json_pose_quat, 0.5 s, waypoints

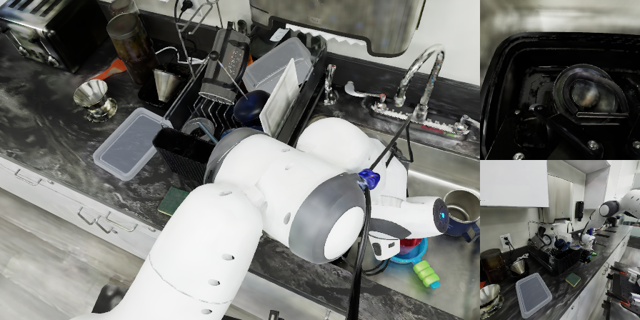R 490 -187 14, 12 66 -75, 98 -18 0, 88. Camera 50 -221 1046, 48 26 -83, 27 -95 -14
{"arm": {"position": [0.490, -0.187, 0.014], "rotation": [0.228, -0.716, -0.600, -0.275], "gripper": 0.088}}

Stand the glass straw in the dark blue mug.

{"arm": {"position": [0.480, -0.192, 0.099], "rotation": [0.221, -0.724, -0.601, -0.258]}}
